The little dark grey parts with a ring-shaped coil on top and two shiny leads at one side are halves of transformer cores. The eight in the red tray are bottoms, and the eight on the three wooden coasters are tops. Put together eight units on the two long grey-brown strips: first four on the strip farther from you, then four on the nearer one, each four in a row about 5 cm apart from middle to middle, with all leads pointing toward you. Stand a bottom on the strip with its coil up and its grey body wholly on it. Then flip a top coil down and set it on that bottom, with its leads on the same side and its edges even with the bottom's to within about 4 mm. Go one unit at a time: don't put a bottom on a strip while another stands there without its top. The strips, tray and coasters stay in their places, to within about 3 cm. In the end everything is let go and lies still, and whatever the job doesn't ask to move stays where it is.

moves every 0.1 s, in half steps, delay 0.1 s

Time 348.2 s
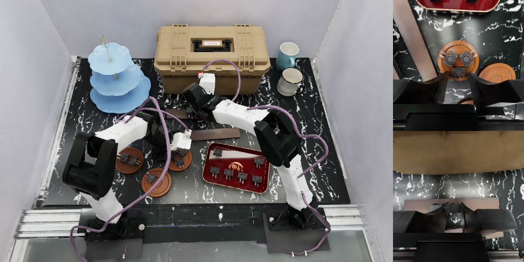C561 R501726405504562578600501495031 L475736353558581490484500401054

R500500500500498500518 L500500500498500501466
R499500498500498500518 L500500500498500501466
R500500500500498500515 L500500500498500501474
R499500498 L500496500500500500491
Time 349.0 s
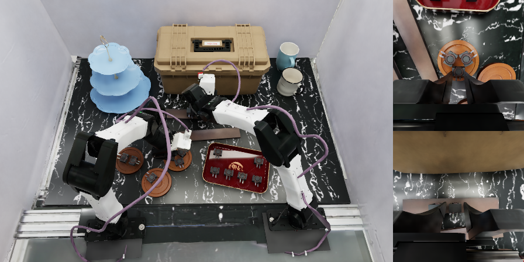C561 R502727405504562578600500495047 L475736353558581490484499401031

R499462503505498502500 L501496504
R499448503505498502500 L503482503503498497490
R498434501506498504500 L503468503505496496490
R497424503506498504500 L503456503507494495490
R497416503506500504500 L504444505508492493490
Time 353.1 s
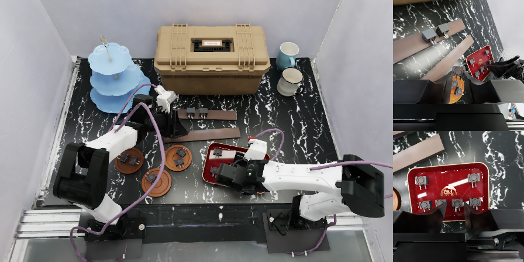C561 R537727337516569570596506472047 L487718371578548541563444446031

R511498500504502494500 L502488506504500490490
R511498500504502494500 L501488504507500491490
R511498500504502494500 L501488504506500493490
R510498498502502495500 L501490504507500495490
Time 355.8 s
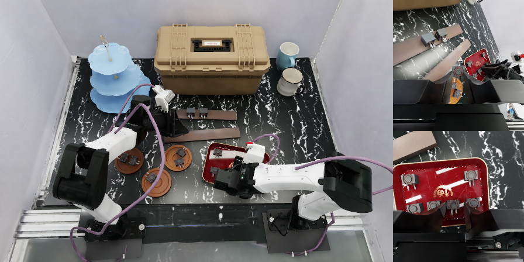C561 R539733336523568570595499470047 L488717371580543543561442446031

R492506497498500505500
R492506497
R494504496
R496504495
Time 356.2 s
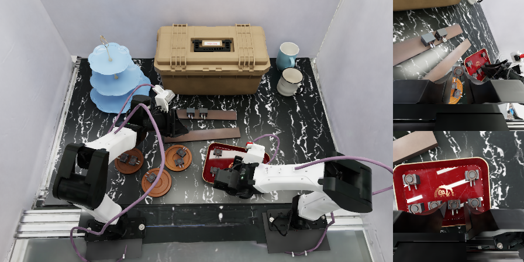C561 R538733336522568570595501470047 L488717371580543543561442446031

R498504494
R500504496
hold
hold
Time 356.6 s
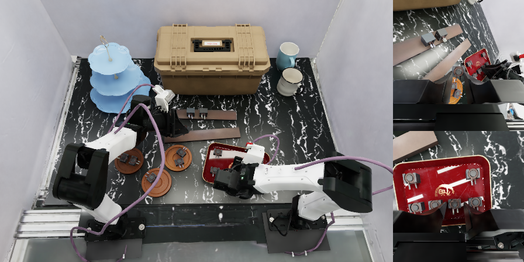C561 R538734335521569569595501470047 L488717371580543543561442446031

hold
hold
R500498500500500500473
R500498500500500500473
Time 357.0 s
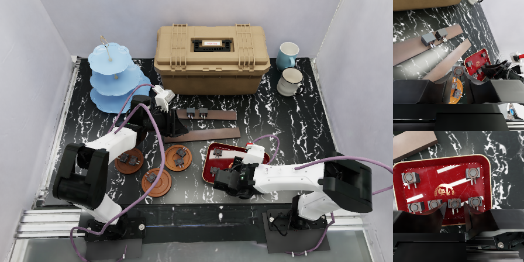C561 R538734335521569569595501470041 L488717372579543543561442446031

R500498500500500500480
R500498500500500500490
R500498500500500500490
R500498500500500500490
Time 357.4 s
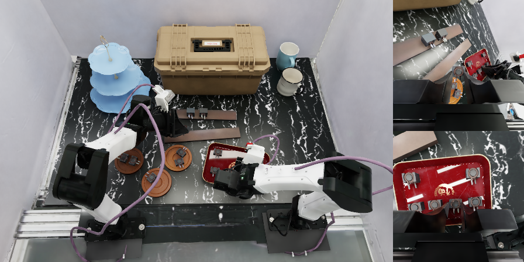C561 R538734335521569569595502469031 L488717372579543543561442446031

R501484502500496500490 L501496504498500494490
R500468504503492501490 L502492506494498490490
R500456504503492503490 L507488512487494477490
R500448506505490502490 L511484517480492467490
R502450506504492499490 L516484524477492458490
R500454504503494497490 L520488522472494453490
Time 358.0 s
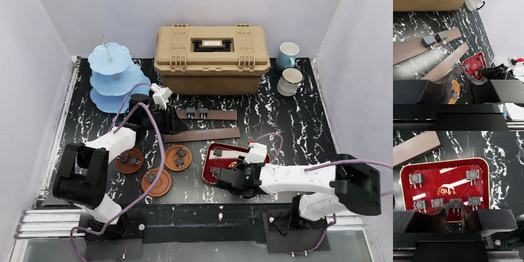C561 R538729335517569570596505472031 L489714374581538545557433453031

R494454517503494497490 L522490522470494452490
R491454532503492497490 L522486522472494451490
R483454559503490497490 L522482522474494452490
R476456579503490497490 L520482522477494453490
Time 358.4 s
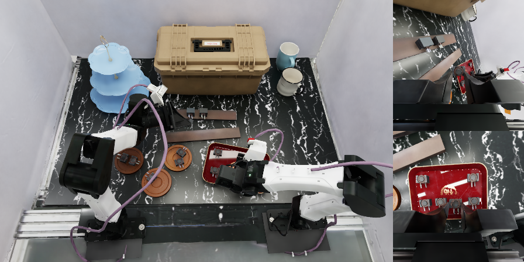C561 R537725337517569571596503474031 L492713377585527546544416468031

R469462577504488499490 L516484517481496463490
R457470582504484500490 L513486516484496465490
R455476587504482500490 L510486515485496469490
R449474598503484501490 L510490513485496469490
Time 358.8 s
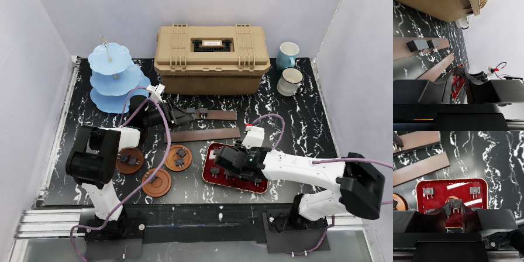C561 R535722348516569571597501476031 L494710380586517547530407477031

R454472583505486502490 L508498510488498475490
R450472585506484504490 L508498510488498475490
R453474586506484504490 L508498510486498476490
R450472600506486504490 L511498511485498474490
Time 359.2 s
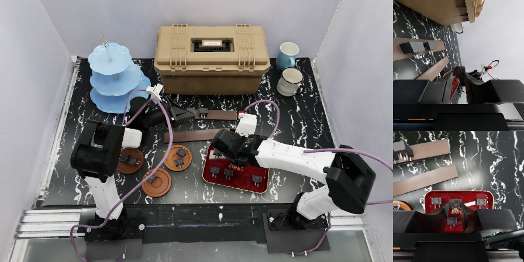C561 R531721358514569571598500481031 L495709382587510549520403485031

R458472588507488506490 L510502509487498479490
R456472589507488506490 L510502509488496477490
R457472591507486506490 L509500511488494477490
R452472606509486505490 L509500516487492473490
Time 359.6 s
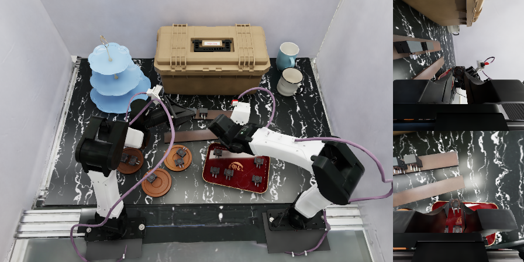C561 R527720369512570571599499484031 L496708384587504550509401492031

R460474589509488507490 L509502511489494478490
R460474589509488505490 L509502507491496482490
R457472593509488505490 L509500505494496485490
R451470608509488507490 L509502505496496484490
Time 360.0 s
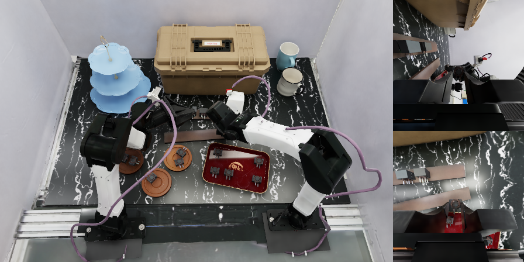C561 R523719380510570571599499487031 L497708385585499552500400498031

R460476589509488507490 L509508505496496489490
R467478589509488505490 L508512503497498493490
R464476592509486505490 L507508501
R462474593511488506490 L507508501
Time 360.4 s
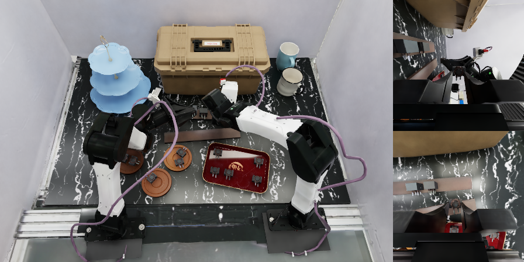C561 R519720390507570571600500491031 L497707385585497553496400501031

R466488583510488504490 L507510501
R476502568509490505490 L505510502
R479512554509490505490 L503506501
R481518544511492506490
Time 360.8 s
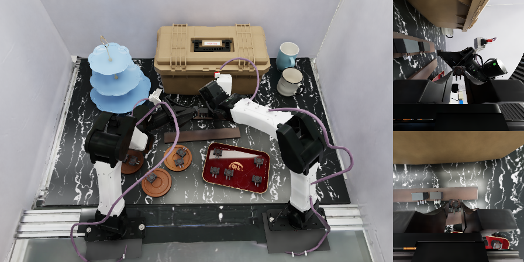C561 R516723398505571571600499495031 L498709385585497553495400501031

R484514536512494508490
R487514531512496508490
R491518525509498505490
R494520522506498504490
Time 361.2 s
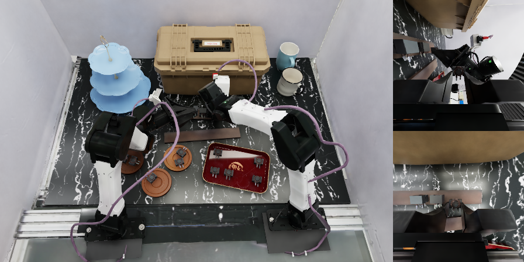C561 R514727399503570572600500496031 L498709386584496553495400500031

R496512521506498504490
R496510521506500504490
R495508519506500504490
R495510519506500504490
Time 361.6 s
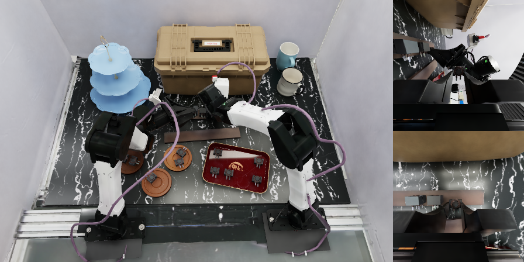C561 R514730399503570571600500496031 L498709386584496553495400500031

R497510519504500505490
R497510520504500505490
R497506520505500507490
R495502519507500506490
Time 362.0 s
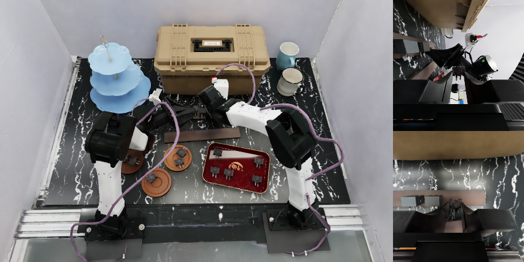C561 R514732399503571570600499496031 L498709386584496553495400500031

R497498519507500506490
R497498519506500504490
R499498518506502504490
R499498518506500504490
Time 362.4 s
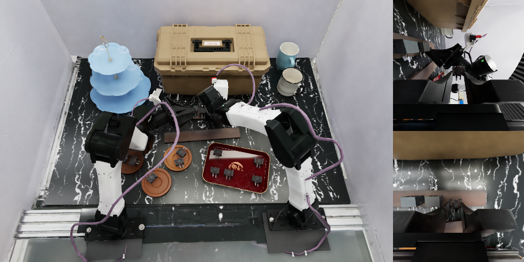C561 R514732399503571571600500496031 L498709386584496553495400500031

R498498516506500504490
R499498513
R499498509
R499498503
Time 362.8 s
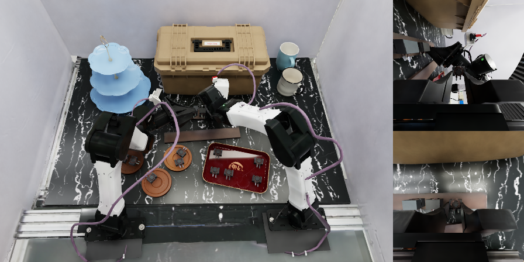C561 R514732402502569572600502495031 L498709386584496553495400500031

hold
hold
hold
hold
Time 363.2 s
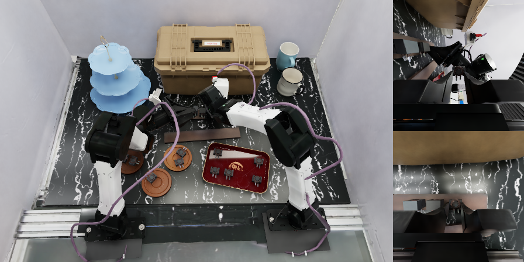C561 R514732402501569573600502496031 L498709386584496553495400500031

R502498499498500501517
R500498500498500501517
R500498500500502500515
hold
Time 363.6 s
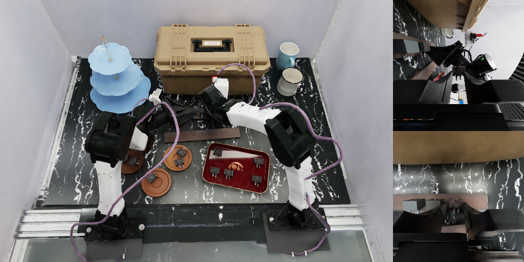C561 R514732402501569572600502496047 L498709386584496553495400500030

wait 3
R503476501503500501500
R501454504506500500500
R502436506507500501500
R499416507507498501500
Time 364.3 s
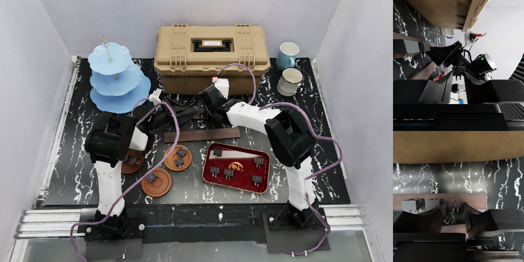C561 R514732401502570571600501496047 L498709386584496553495400500030

R497404510510500503500
R497402510510498504500
R500416504508500510500
R502432499506500515500
